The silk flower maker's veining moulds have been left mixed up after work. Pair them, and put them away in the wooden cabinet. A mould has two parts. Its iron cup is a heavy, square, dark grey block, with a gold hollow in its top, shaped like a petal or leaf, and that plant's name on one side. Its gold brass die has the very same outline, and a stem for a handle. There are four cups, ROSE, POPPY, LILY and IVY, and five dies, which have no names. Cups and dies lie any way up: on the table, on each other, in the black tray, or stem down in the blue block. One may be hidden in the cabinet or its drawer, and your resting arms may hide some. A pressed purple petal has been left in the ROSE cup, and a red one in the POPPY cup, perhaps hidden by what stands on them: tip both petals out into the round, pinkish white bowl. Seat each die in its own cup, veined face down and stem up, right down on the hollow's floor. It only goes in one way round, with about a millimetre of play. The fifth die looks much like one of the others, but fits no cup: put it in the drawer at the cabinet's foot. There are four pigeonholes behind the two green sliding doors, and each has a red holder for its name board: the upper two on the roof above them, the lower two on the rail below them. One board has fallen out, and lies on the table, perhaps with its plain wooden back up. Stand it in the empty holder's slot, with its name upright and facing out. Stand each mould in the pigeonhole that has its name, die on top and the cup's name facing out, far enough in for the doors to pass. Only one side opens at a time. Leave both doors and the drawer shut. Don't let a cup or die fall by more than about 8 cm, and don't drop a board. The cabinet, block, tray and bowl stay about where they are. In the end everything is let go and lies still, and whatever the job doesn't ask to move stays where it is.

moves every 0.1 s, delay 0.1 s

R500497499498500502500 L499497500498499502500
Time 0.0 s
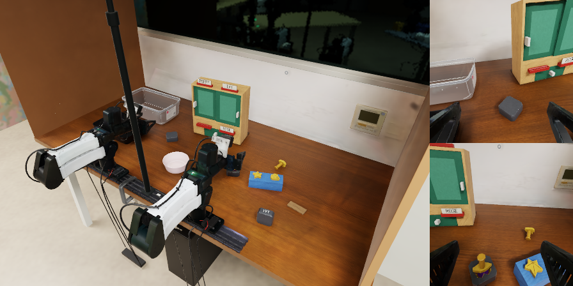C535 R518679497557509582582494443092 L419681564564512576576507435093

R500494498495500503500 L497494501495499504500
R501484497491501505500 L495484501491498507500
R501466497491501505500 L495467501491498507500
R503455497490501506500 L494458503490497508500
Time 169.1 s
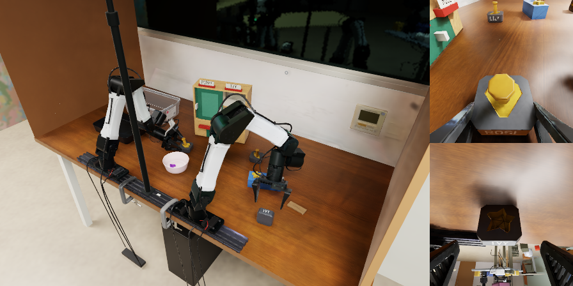C535 R546708448482587454593500463092 L460720561589534471468502405061

R496497530512499496493 L501500500500500500518
R495494539516500494493 L501498505
R495492534515501493500 L501498506
R493491536515502493494 L497497508
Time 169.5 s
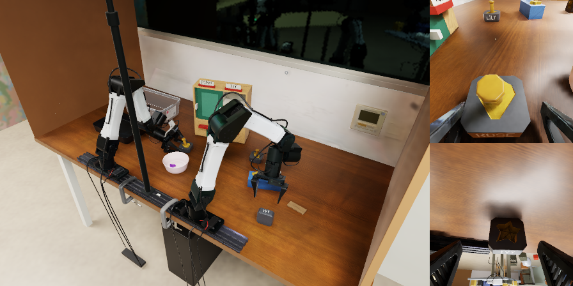C535 R545707458486592464594501466086 L459721559589535469467500406080

R491493539516503494494 L493495509
R489493543517503494500 L490494509
R488493544518503495494 L491491511504499499500
R487492544518503495494 L494488511505499498500
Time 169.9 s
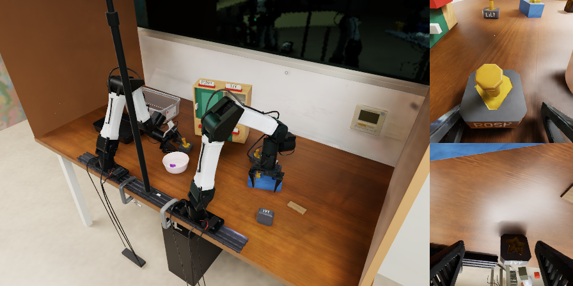C535 R545705469492597476594500467079 L457722559588536468467497406080

R486493544518503496500 L495487512506500498500
R487494530513503498500 L497488511505500498500
R487494530513503498494 L499488511506500498500
R488494534515503496494 L501488511506499498500
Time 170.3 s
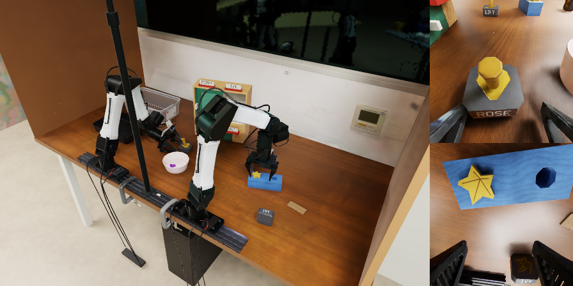C535 R543704482497600491594500467073 L455721559587537468467496406080

R487492542517503495500 L501488511506499499500
R487492529513503498500 L501490511506499499500
R487493529512503499494 L501491511506499500496
R488493533514503498494 L501491511506499501500
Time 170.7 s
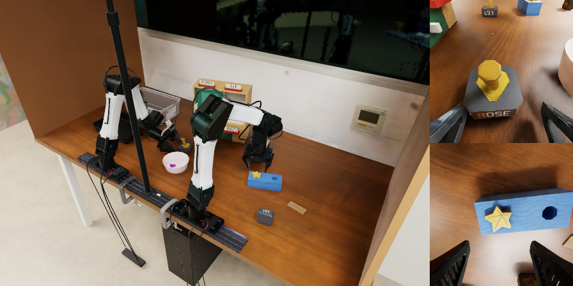C535 R541702495503600506594500467066 L455720559587538468466498406079

R487492540516502496500 L501490511506499502500
R488492527512503498500 L501492510505499501500
R487492527512503499494 L500495508504499502500
R489492532514503498494 L499498506503499503500
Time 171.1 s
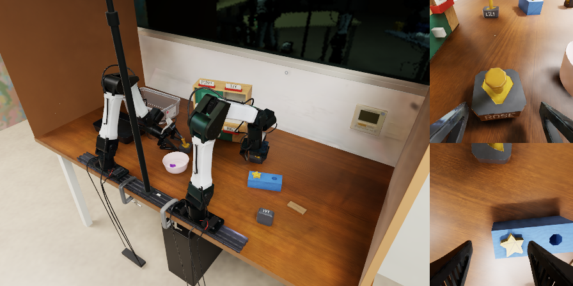C535 R539701506507598518595499468062 L455718560586540469466500406077

R487491539517502497500 L499497506504499504500
R488492524512502499500 L500497507504499502500
R487492523512503499494 L501497507504499503495
R489491530514503498494 L500497506503499504495
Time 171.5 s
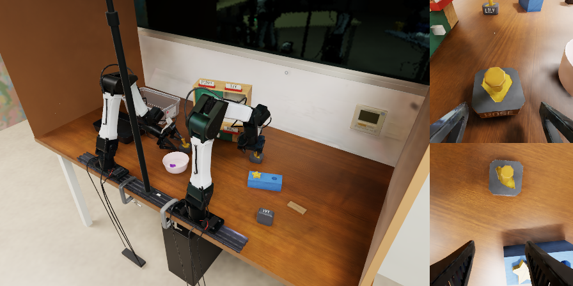C535 R538699518512594532595499468056 L454718560585542469466500406076

R487490536516502497500 L500496506504499504500
R487490536517502497500 L501495506504499504500
R488492536517502497500 L501495506504500505500
R489493530515502498500 L501496506504500504500
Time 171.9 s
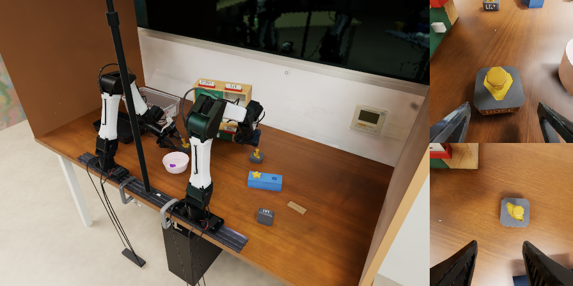C535 R536696534519584551595497468052 L453717561583547470467498406073

R489494530515502499500 L501495506505500504494
R490497532516502498500 L501495505504500505494
R491502524512502500500 L501495504504500505500
R491508521510502500500 L503494505505500505500
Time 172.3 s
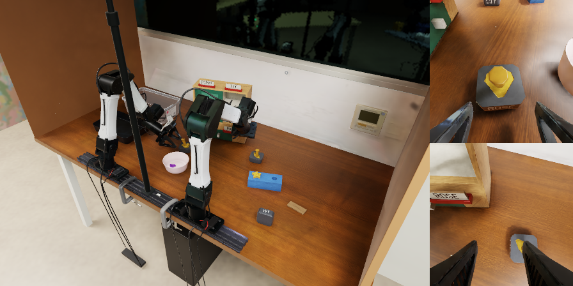C535 R534691546524571566595497468052 L453716562582550471467499405067

R494509524513502499500 L503494503505500506500
R494507527515501497500 L503492503505500507494
R494510523514501498500 L503491503505500508494
R496513518513502498500 L503490504506500509493
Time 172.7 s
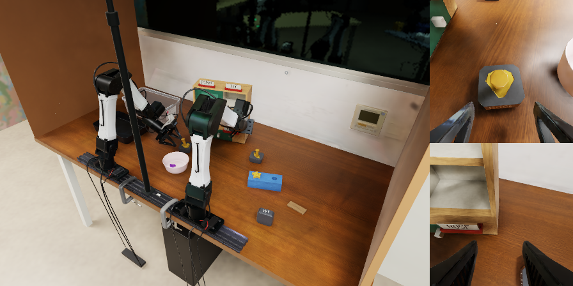C535 R533689557527554580595498470052 L453714562578556472467499405063

R498513514512502498500 L504489505506500510495
R500514508509503499500 L504488505507500512492
R501514504507502500500 L505486505508499513494
R500512501505502501500 L505485505508499514491
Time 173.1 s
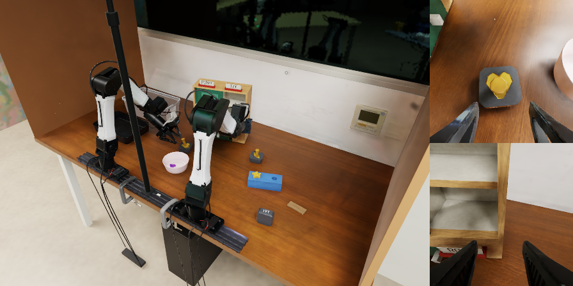C535 R533688565529536589595498470052 L453710561570566474466499406053

R500512499503502501500 L505485506508498515493
R499511497 L506486507508498517495
R499511496 L506487507508497517500
R499510495 L505490507507497513500
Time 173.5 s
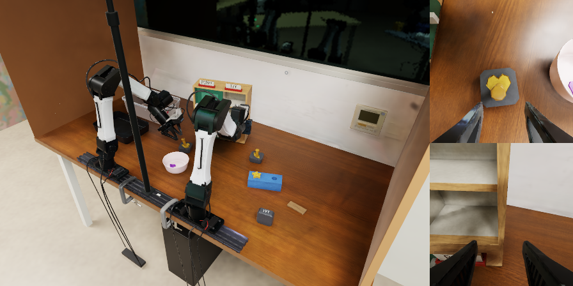C535 R533689566530533590595498469052 L455706561560576476465498406045

R499509495 L503492507507496513500
R499510495 L503492505507497514500
R499510495 L505491505508497514500
R500508496 L505495506508497516500
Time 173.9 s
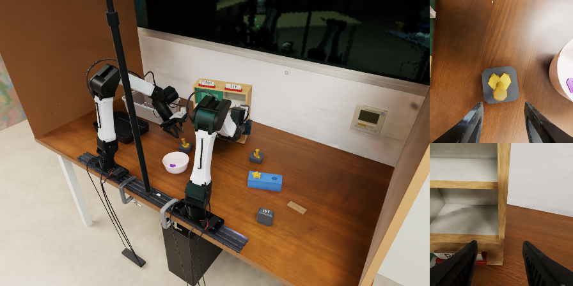C535 R533690565530533590595499469052 L456703561549585480465499406045

R500504498 L504500506508497518500
L503505506507497517500
L501511506506496516500
L499511506504496512500
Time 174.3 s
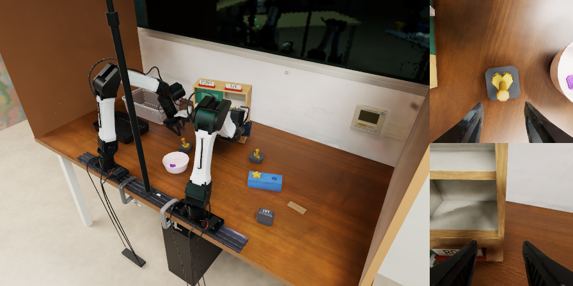C535 R533691565530534589595499468052 L458701561535593487465500406045

L499509505503497508500
L499506504502497505500
L500506502501498504500
L500505501500498504500
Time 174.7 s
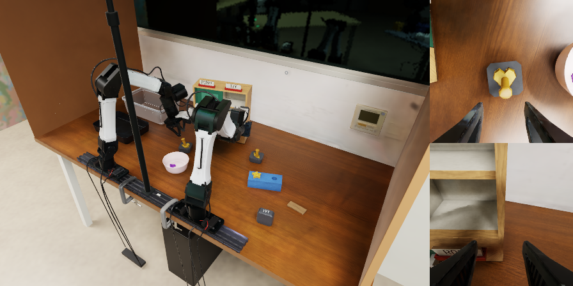C535 R533691565531534589595499468052 L457702562532594490466501406045

L501505501500498504500
L501504501500499503500
L500503501
hold
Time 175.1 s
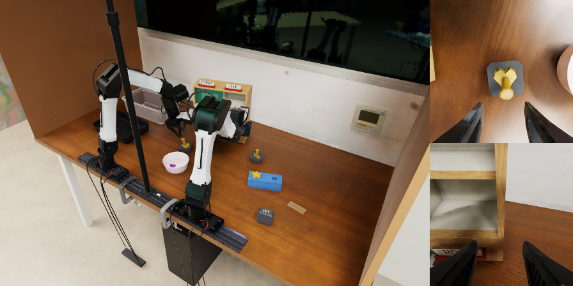C535 R533691565531534589595499468052 L457703562529595490467500406045

hold
hold
hold
L501505498499497501500
L502510496498494502500
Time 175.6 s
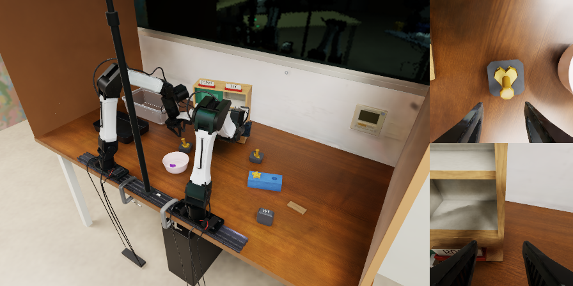C535 R533691565531534589595499468052 L457704563528595490468500405045

L502515495498494502500
L501517496498494502500
L499518496498495502500
L495516495497496503500
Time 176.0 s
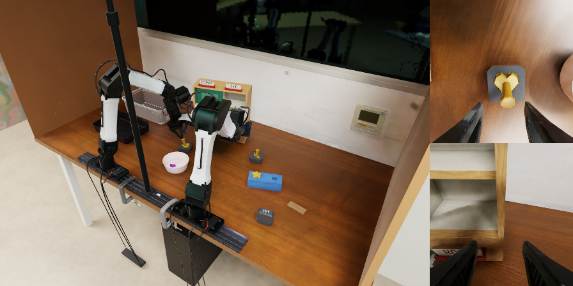C535 R533691565531534589595499468052 L459706562528596491472499404045

L495515495498498503500
L496515495
L497516495
L496517495
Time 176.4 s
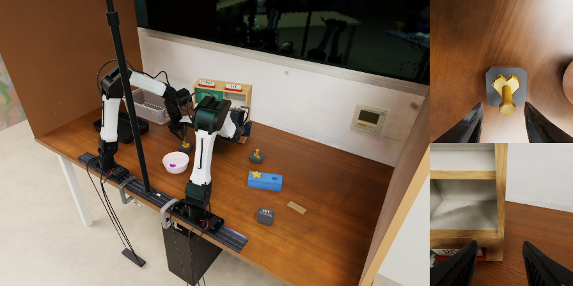C535 R533691565531534589595499468052 L460709562527596491474498403045

L496516495
L495513495
L495510495
L494509496
